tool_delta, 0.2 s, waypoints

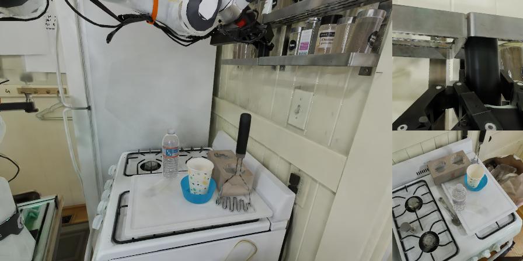R 238 -72 733, 76 51 40, -47 1 88, 43. Camera 493, 2 32 95, 100 -6 0

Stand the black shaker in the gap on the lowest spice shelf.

R505500493500500500508
